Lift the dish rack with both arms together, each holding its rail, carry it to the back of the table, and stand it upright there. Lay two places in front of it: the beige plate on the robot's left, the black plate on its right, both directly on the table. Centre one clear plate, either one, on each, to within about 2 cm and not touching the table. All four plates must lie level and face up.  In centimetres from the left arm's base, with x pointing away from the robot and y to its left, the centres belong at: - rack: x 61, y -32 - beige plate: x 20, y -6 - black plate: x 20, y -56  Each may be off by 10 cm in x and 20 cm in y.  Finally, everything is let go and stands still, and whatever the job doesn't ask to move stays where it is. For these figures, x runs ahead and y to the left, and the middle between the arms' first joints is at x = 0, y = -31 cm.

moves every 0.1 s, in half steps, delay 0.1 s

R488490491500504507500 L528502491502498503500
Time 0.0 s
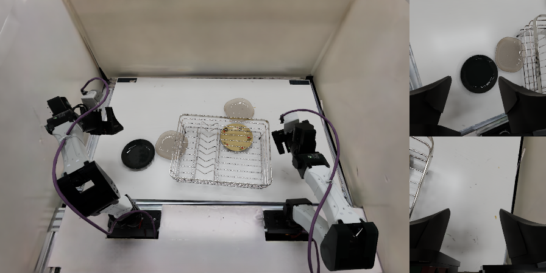C559 R585701369512556582589457517085 L404685376536565567593476474085

R479480481499506513500 L557506483504496505500
R470470473501510519500 L581504478507492510500
R467456472504516522500 L584486483513490515500
R467444475508520524500 L574480490517486517500
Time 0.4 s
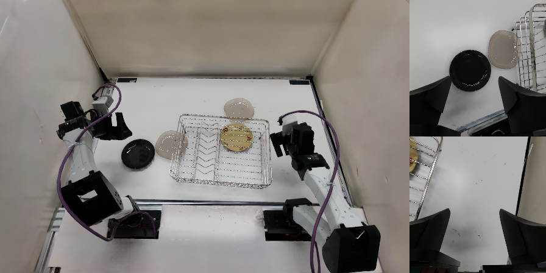C559 R581701365508560580591463518085 L416689370535567565593477473085

R478448484508520521500 L547484500514484512500
R479454478507520522500 L543490501513480511500
R479458475505522524500 L547492500513480511500
R469452471506522525500 L561494495514480512500
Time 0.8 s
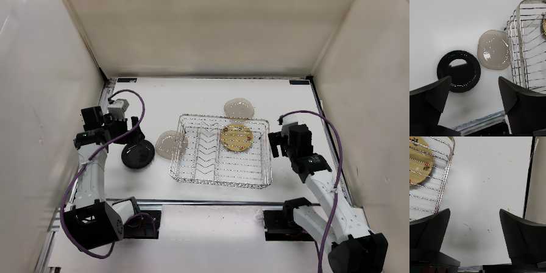C559 R576698361507560579595471514085 L427690367530568567595483475085

R475452479508520521500 L549486499516482508500
R478460477507524522500 L544484502516478508500
R479468475507526522500 L545488504516474508500
R471472471506526525500 L562490499517476510500
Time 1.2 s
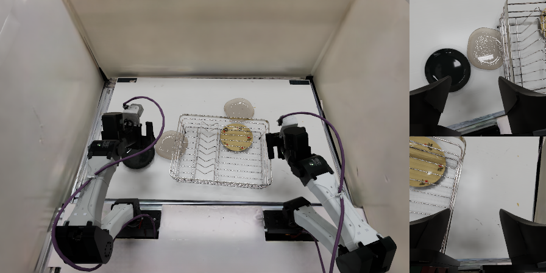C559 R570695357505561579598480509085 L439691363525568569596489476085

R477470479508522521500 L548486502518478507500
R483476487508524521495 L540484508519472506500
R488486494508524521495 L543484508519470506500
R482494496508524521500 L560488503519472506500
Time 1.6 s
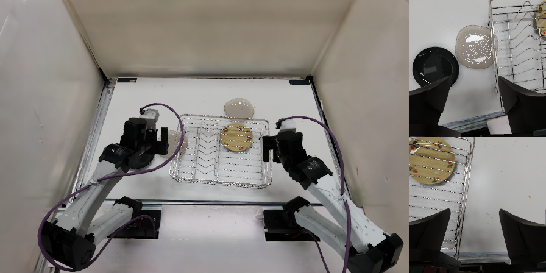C559 R565696353504562579599488504081 L450692360520567572597496477085

R486494498509520518500 L549488506518476504500
R492516509508518514489 L536508526517472503490
R499536518506518511489 L530522540518470501490
R501544524506516508493 L536530543517476500493
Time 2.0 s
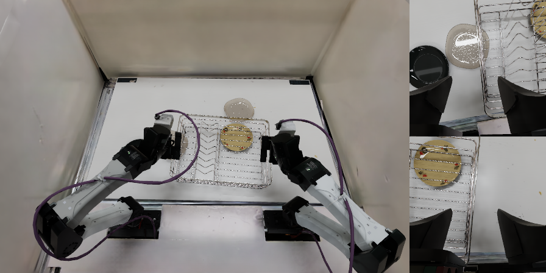C559 R562699352503562579600495500070 L459695358513566574598501481076

R499532533509512508487 L529534546518482497487
R498520538512510509487 L516524553518484491487
R500514540513510508491 L508516554518486491490
R496510535510506507500 L505512554516488491500
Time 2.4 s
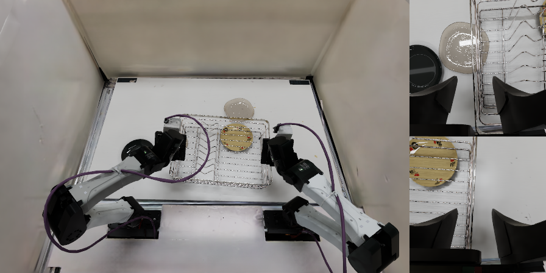C559 R563707355506562578600496496057 L463705362509566575599504484063

R495506531510504507500 L504504549516490491500
R496502528509502506479 L502500543514492492472
R498498524509502506479 L503498538514494492472
R497500522508500504484 L504498532512496493481
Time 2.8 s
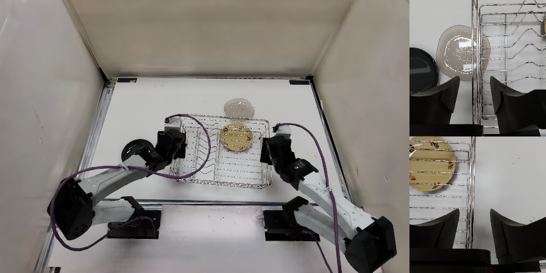C559 R563709357506562579600497495037 L463707365508564576599503487037

R499502518507500502500 L503502530511498494500
R499504518506500501500 L504502529509498496500
R499502518506502501500 L504502529509498496500
R500500517506502501500 L503498525510498497500
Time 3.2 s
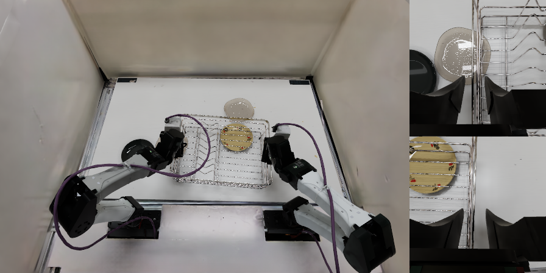C559 R562711358505562579600498495036 L463710367508564577599502488036

R501496514507502502500 L501492522510498497500
R501494512507502502500 L500488520509498496500
R500492510507502502500 L500486520508498497500
R500492510506502501500 L499488518508498497500
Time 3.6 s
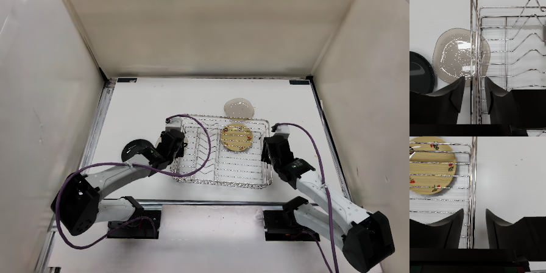C559 R562711359505561579600498495036 L464710367509563577599502487036

R502490509506502501500 L500488517508498497500
R502492509 L501488514508498497500
R502494506 L500492510
R504496505 L499496506
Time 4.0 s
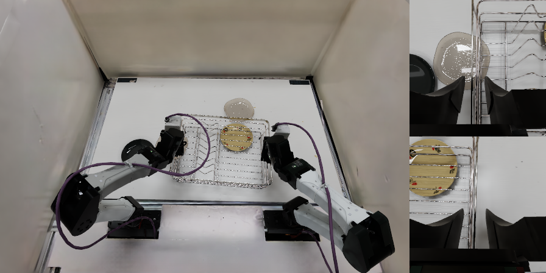C559 R562710360505560580600499495036 L464709369509561579599501488036

R504498502
hold
L497502500
L496502498
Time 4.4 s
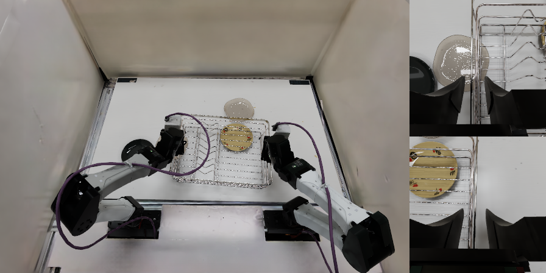C559 R562710360505559580600499495036 L464709370510560579599500488036

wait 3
R503502500500500500486 L494504499500500503486
R501502502500500500487 L493506500500500503486
R501502502500500500478 L493504500498500501477
R498502501500498500487 L496500501500500500486
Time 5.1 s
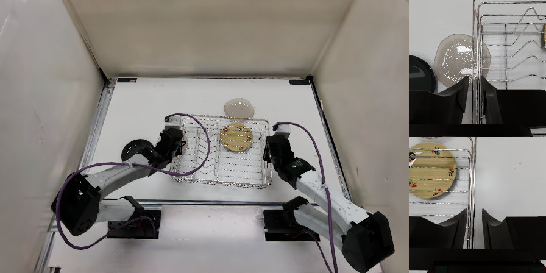C559 R563710361506559580600499494019 L463710369508561579599501488019

R497502500500498500481 L498496501500500500481
R497500500500500500490 L503496500500502500490
L502496499
L500496500
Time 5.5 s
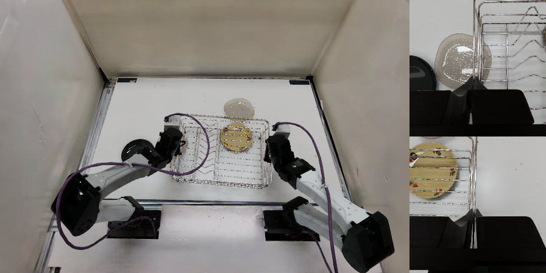C559 R562710361505559581600499495003 L463710370509561579599501488002

L500496500
L500494500
R503490500 L500486500
R504482499 L500478500
R504458499 L500454500
R503434500 L500432500
R503410500 L500406503
R502390506 L499386506508498497498
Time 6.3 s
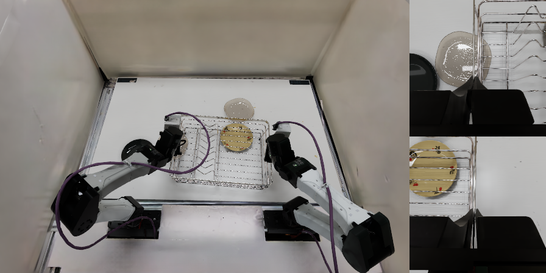C559 R562707359506562578600499494002 L463707368509564576599502487002

R500406507507498500499 L499400508510498497498
R500430507509498498499 L499426508510498497498
R500454507507498500499 L500448510510498497498
R500462507507498500499 L500456510510500497498
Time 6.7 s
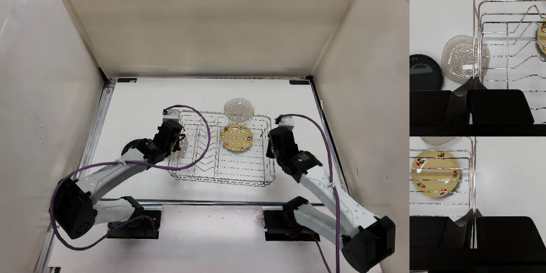C559 R562700359506562578600499494002 L463700368508565576599502488002

R502460509509498498499 L501454512513500498498
R503458510509498498499 L501452514513498498498
R501460512509498498499 L501456514513498498498
R502468509509498498499 L501462514513498498498
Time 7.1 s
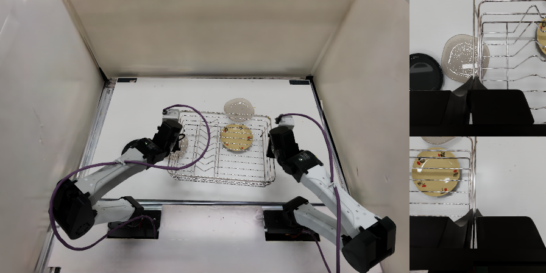C559 R562698360505562578600499494002 L463698368508565576599501488002

R502482506507500500499 L501474512510500497498
R501494502 L502486509507500500498
L502492509
L502494509
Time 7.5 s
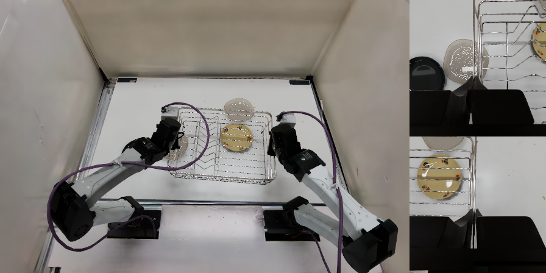C559 R562695360505560580600499495002 L463695369509563578599501488002

L500494507
L502494506
L502496506
R500504500 L501498504
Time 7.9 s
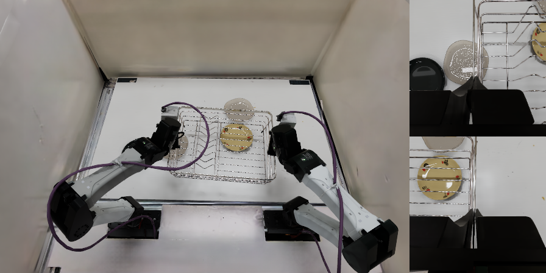C559 R562695361505559580600499494002 L463695369509562578599501488002

R502504499
R502506499
R500506497
R500506497
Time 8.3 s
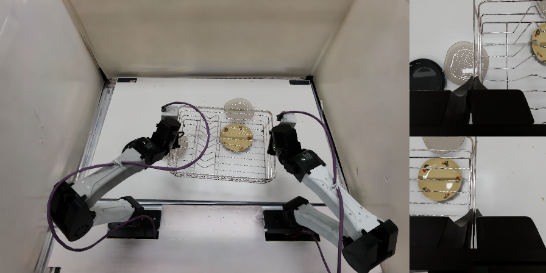C559 R562695361505559581600499494002 L463694370509561579599502488002

R500506497
R500506497
R500506497
R500506497
R500506497
R487506519 L488500524
R472506540 L473500547
R459506562 L461500571
R453496577 L452500583500502497498
R456488572502502499499 L458496581501504494498
R461478571504504499499 L460488584505506494498
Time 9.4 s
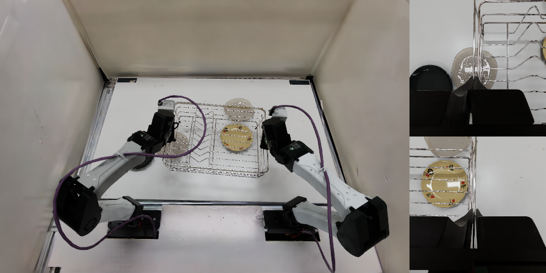C559 R555698371505561579600499495003 L456697379507563577599504489002

R462476573506506498499 L462486587505506494498
R462478570506506498499 L464488583505506494498
R461482571504506499499 L461490586504506492498
R460482574504506499499 L461490586504506492498
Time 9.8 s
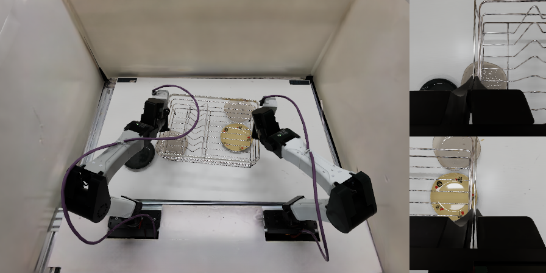C559 R549698381506561579600499493003 L449696391507563577599504488002

R461482571504504499499 L463488582506506491498
R460480574506504498499 L462488583506506491498
R459480575506504498499 L460488584506506491498
R461480571506506498499 L463486582506506491498
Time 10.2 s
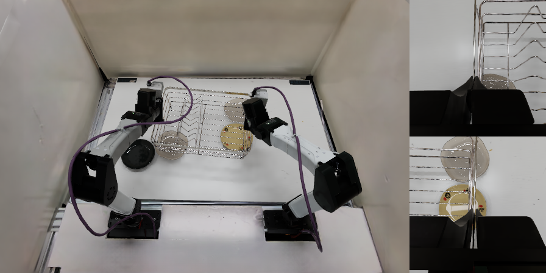C559 R542698391506561579600499493003 L443697402508564576599504487002

R459480575504506499499 L461486586506506491498
R457482574504506499499 L460486584507506490498
R461482568504506499499 L464486579507508490498
R460484567502506499499 L464488579504508489498
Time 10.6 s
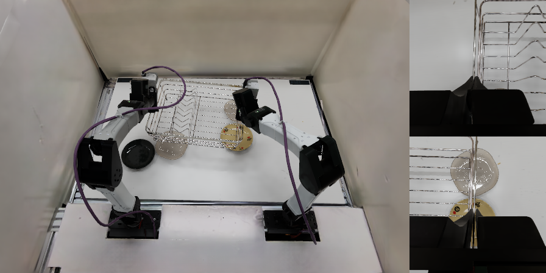C559 R535698404507560580600499492003 L436696415507563577599504487003

R460486567502506499499 L464490579504508489498
R462484563 L467490577504508489498
R459488562 L463492574504508489498
R458490561 L462492573502508489498
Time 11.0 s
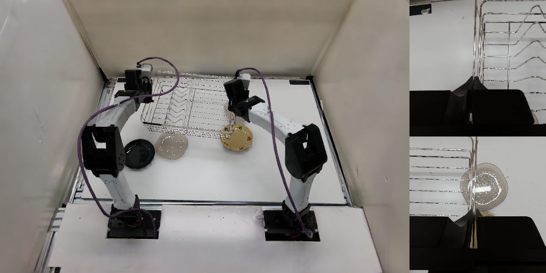C559 R528698416508559580600498491003 L429696429508563578599504486003

R460490557 L464492569502508489498
R457492559497506500498 L462492570502508489498
R456496558 L461498568501508487498
R460496550 L465500561499508488498
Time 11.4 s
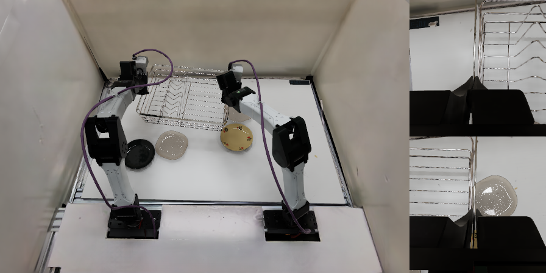C559 R522698426509559580599498490003 L423696440508562578599504486003

R467516539 L472516553502510489498
R476528525 L480530537499508488498
R483528517 L489530526501508487498
R489528508 L493528518502508489498
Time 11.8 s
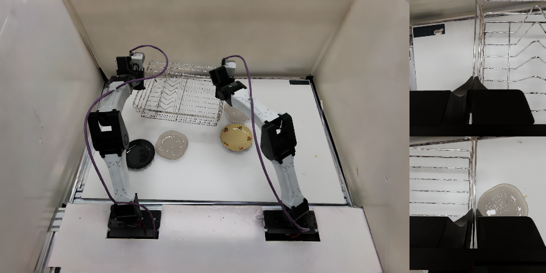C559 R517703433510560579599498489003 L418702447509564577599504485003

R492522503 L497522510503508488498
R496514501 L502512509508508487498
R496516501 L502510509509508488498
R497518500 L502516506508508487498
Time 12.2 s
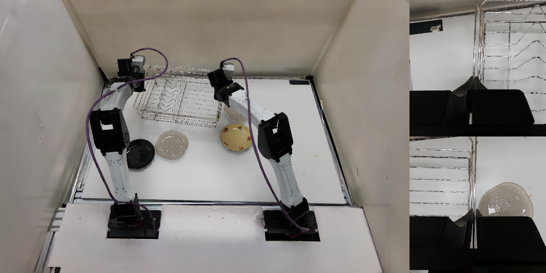C559 R517706433510560579599498489003 L417705448509564576599505485003

R499520498 L504520505506508488498
R500520497 L505520504505508486498
R500520497 L505520504505508486498
R500522497 L505524504505506486498
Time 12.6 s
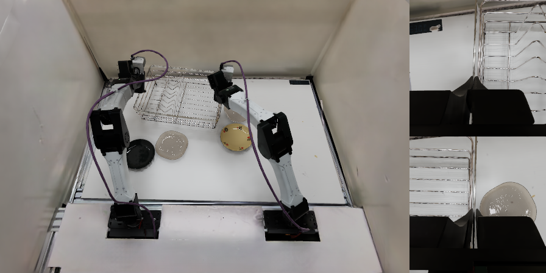C559 R517709433510560579599498489003 L417707448509564576599505485003

R500518497 L504520502505506486498
R500512497 L504514502505506486498
R500508497 L504510502505506486498
R499508496 L504510502505506486498
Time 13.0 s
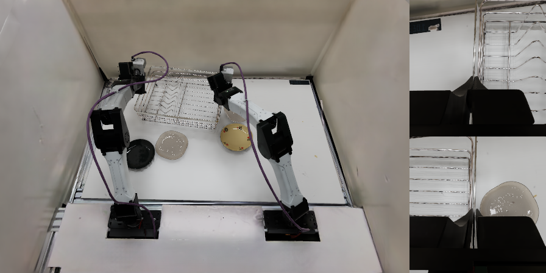C559 R517710433511560580599498488003 L417709448509564576599505485003

R499508496 L506510501505506486498
R500508497 L506510501505506486498
R500506497 L506506501503506488498
R500506497 L504502499502506489498
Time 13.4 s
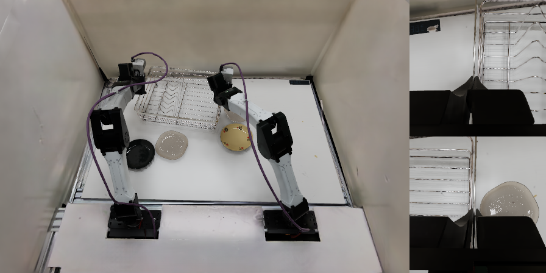C559 R517710433511559580599498488003 L417709449511562578599503483003

R499506496 L505504496500504493498
R499506496 L505504496498502494498
R500506497 L504504495
R500506497 L502504496
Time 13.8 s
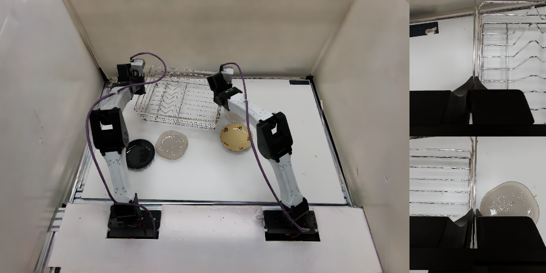C559 R517710433511559580599498488003 L418709449514561578598502482002

R500506497 L502504496
R500506497 L502504496
R500506497 L502504496
R500506497 L502504496
R500506497 L502504496
R500506497 L502502496
R500506497 L502502496
R500506497 L502504496
R500506497 L502504496
R500506497 L502502496
R500506497 L502502496
R500506497 L502502496
R500504497 L502502496
R500504497 L502502496
R500500497500500500517 L502498496499500498520
R500496497500500500517 L500494497499500498519
R500484497500500500533 L500480497498502501538
R495464504504500502519 L509466498499508506523
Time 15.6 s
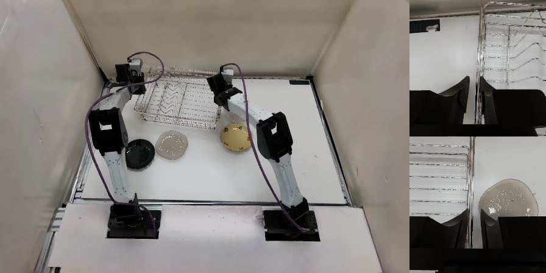C559 R518712432512561578599496487023 L415709449512560579599497487026

R492444503505500504519 L517446493499510508516
R488420507506498505507 L521436485497512510500
R488392504510498510505 L517416463494510505500
R490378497509498513500 L516390444494508502500
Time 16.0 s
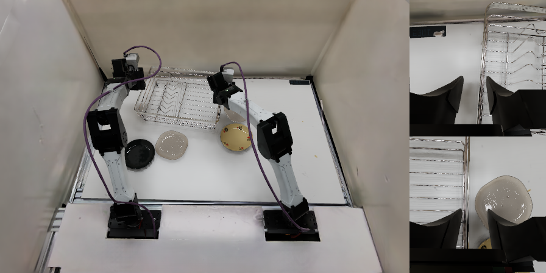C559 R518708431514563577599494487042 L415701450512560579599496488042

R498392484506498518500 L509408418494504495500
R504394475505498524500 L506434401493500488500
R504390472507498530500 L507476391490498483500
R509408466507498537500 L509518387485498479500
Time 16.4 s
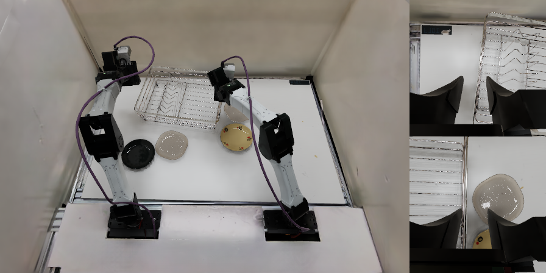C559 R520701427513566574599494488043 L412686438511559580599489495042

R519440461502498540500 L513540393483498477500
R526470461499498543500 L514538398486500478500
R507470485506498538500 L517518433495504486500
R498466491509498543500 L517506435499504486500
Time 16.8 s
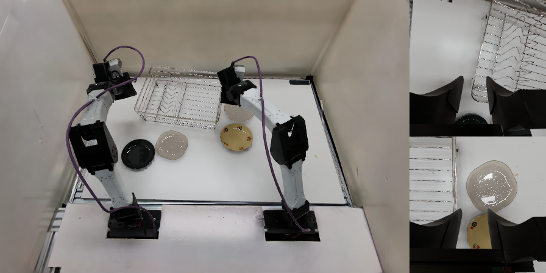C559 R528702417508573568599501487043 L409692422512565575597475506042

R493462490512498546500 L516508431501504484500
R502466479508498548500 L515520412496502481500
R498452494514498542500 L515516432498504487500
R496450498515498544500 L515514437499504486500
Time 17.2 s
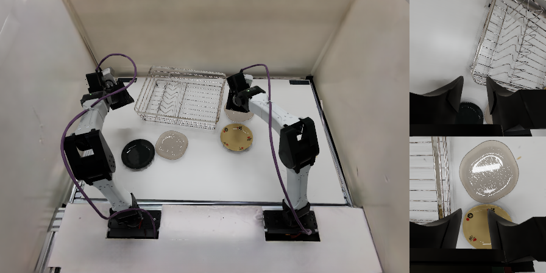C559 R532706411501577564598511486043 L407693412514565575593465514042

R495456494513498545500 L516520431498504484500
R503470480509496546500 L515534412495502479500
R511472477507498547500 L510534403493500478500
R509468481508498548500 L513532406496500478500
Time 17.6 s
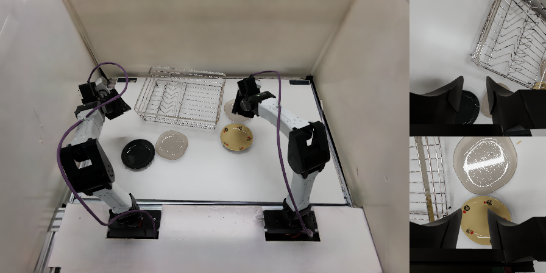C559 R537709405492579560596522484043 L405696400515565575587455522042

R504466482510496550500 L516534407495502476500
R501468482510496550500 L517538408495502476500
R503470480508494548500 L517542408494504475500
R503470480508494548500 L519546404494504475500
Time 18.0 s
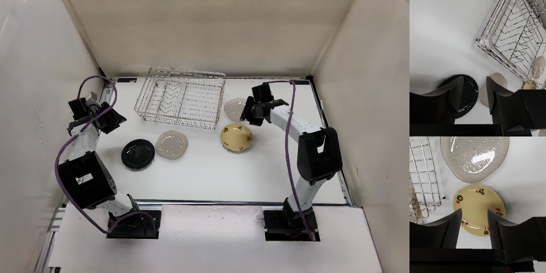C559 R542712397481581556592535480043 L402699387516564575577445531042

R503470480510494547500 L522548405493504473500
R505472479510494547500 L525552402493504473500
R505474479509494546500 L526554401491504472500
R494464495513494538500 L533544426492510479500
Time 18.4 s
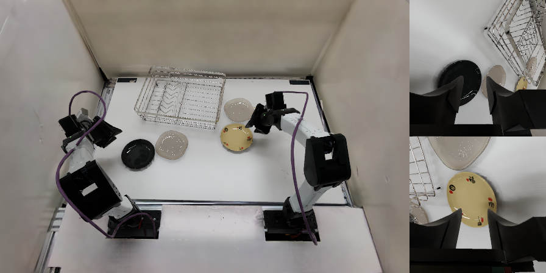C559 R549717389469580551584548476043 L399704372516564575565435541042

R494466495513492538500 L534544425492512479500
R496470491513492538500 L536544421492512476500
R506478481510492540500 L532554402491508472500
R504472492512494533500 L536546421493512478500
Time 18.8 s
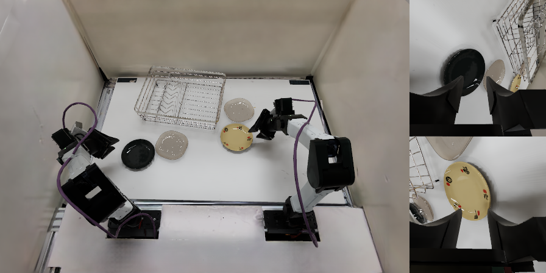C559 R551719384461579548579555473043 L396708364517564575555431547042

R496474495514492532500 L542548429495516479500
R492474499517490530500 L548548437499518481500
R495480496517490530500 L545552432497514480500
R499480498515490527500 L544552438497514480500
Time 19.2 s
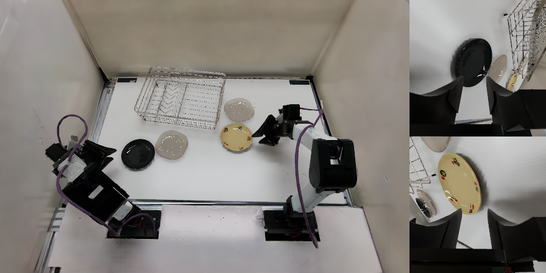C559 R554722380454576546572562469043 L395713355519564574547428551042

R495474506518490524500 L546542451499518481500
R489478513520490520500 L551542468501520484500
R485486513519490516500 L553542478501522487500
R485490516518490514500 L555542484502522489500
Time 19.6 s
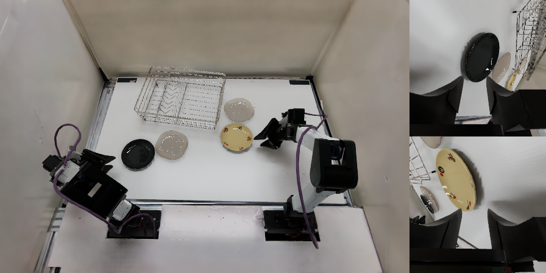C559 R555723378450574546569566469043 L396717350521565573542426553042

R484490519517490513500 L549538489504520492500
R484494519517492513500 L543536491505520494500
R486496518514492512500 L541534492505518494500
R485496516514492512500 L540534493505518494500
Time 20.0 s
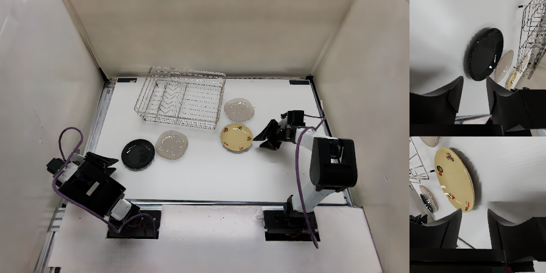C559 R554726378449573546569567470043 L397720349523565573541426554042

R486488518514492512500 L540530493505518496500
R486484518516494511500 L540522493505518496500
R486480518516494511500 L540518493505518496500
R487478517516494511500 L540516493504518495500
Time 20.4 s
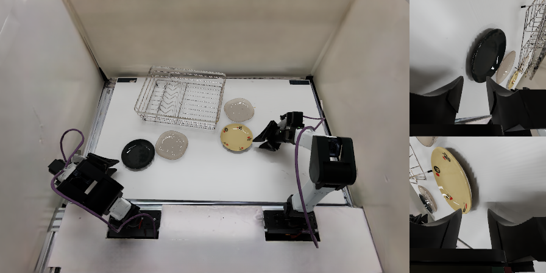C559 R554727378449573546568567471043 L397722349522565573541426553042

R487478517516494511500 L541516492504518495500
R487478517514494512500 L543516491502518493500
R488480514513494511500 L538514492504518495500
R491482512509496508500 L528508494503514498500
